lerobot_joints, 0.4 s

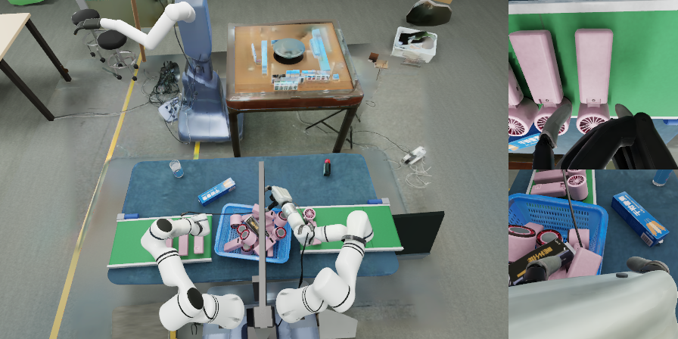R joints 53 -83 30 -108 -15 61 -36, 463 -58 191, 7 75 -65, 100 -5 5, 79, tips -1 80 137, -12 145 155, -14 79 84, -31 80 76, -48 86 70. L joints -67 -81 -16 -79 -64 93 39, 359 424 109, 40 -4 -92, 4 100 -3, 54, tips 17 84 132, 34 135 146, 27 79 92, 41 82 81, 57 89 63. Camera -125 12 1394, 54 -3 -84, -8 -100 -2
{"right_j1.pos": 53.4, "right_j2.pos": -83.2, "right_j3.pos": 30.1, "right_j4.pos": -108.4, "right_j5.pos": -15.2, "right_j6.pos": 61.4, "right_j7.pos": -36.3, "right_grip.pos": 74, "right_thumb_x.pos": -0.8, "right_thumb_y.pos": 79.6, "right_thumb_z.pos": 137.2, "right_index_x.pos": -11.9, "right_index_y.pos": 144.7, "right_index_z.pos": 155.2, "right_middle_x.pos": -14.2, "right_middle_y.pos": 79.4, "right_middle_z.pos": 83.9, "right_ring_x.pos": -30.9, "right_ring_y.pos": 80.0, "right_ring_z.pos": 76.0, "right_little_x.pos": -47.9, "right_little_y.pos": 85.6, "right_little_z.pos": 69.7, "left_j1.pos": -67.0, "left_j2.pos": -81.2, "left_j3.pos": -16.1, "left_j4.pos": -78.6, "left_j5.pos": -64.4, "left_j6.pos": 93.1, "left_j7.pos": 38.6, "left_grip.pos": 51, "left_thumb_x.pos": 16.6, "left_thumb_y.pos": 83.7, "left_thumb_z.pos": 132.3, "left_index_x.pos": 33.7, "left_index_y.pos": 134.6, "left_index_z.pos": 146.4, "left_middle_x.pos": 27.4, "left_middle_y.pos": 78.8, "left_middle_z.pos": 92.4, "left_ring_x.pos": 41.2, "left_ring_y.pos": 81.7, "left_ring_z.pos": 80.5, "left_little_x.pos": 57.1, "left_little_y.pos": 89.1, "left_little_z.pos": 63.3}

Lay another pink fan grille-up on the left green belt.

{"right_j1.pos": 58.5, "right_j2.pos": -85.1, "right_j3.pos": 31.2, "right_j4.pos": -105.6, "right_j5.pos": -5.1, "right_j6.pos": 63.6, "right_j7.pos": -36.6, "right_grip.pos": 72, "right_thumb_x.pos": -0.8, "right_thumb_y.pos": 79.6, "right_thumb_z.pos": 137.2, "right_index_x.pos": -11.9, "right_index_y.pos": 144.7, "right_index_z.pos": 155.2, "right_middle_x.pos": -14.2, "right_middle_y.pos": 79.4, "right_middle_z.pos": 83.9, "right_ring_x.pos": -30.9, "right_ring_y.pos": 80.0, "right_ring_z.pos": 76.0, "right_little_x.pos": -47.9, "right_little_y.pos": 85.6, "right_little_z.pos": 69.7, "left_j1.pos": -67.2, "left_j2.pos": -80.6, "left_j3.pos": -16.3, "left_j4.pos": -78.9, "left_j5.pos": -64.7, "left_j6.pos": 93.4, "left_j7.pos": 38.8, "left_grip.pos": 57, "left_thumb_x.pos": 16.4, "left_thumb_y.pos": 84.4, "left_thumb_z.pos": 131.6, "left_index_x.pos": 33.8, "left_index_y.pos": 133.7, "left_index_z.pos": 146.3, "left_middle_x.pos": 27.4, "left_middle_y.pos": 78.8, "left_middle_z.pos": 92.4, "left_ring_x.pos": 41.2, "left_ring_y.pos": 81.7, "left_ring_z.pos": 80.5, "left_little_x.pos": 57.1, "left_little_y.pos": 89.1, "left_little_z.pos": 63.3}
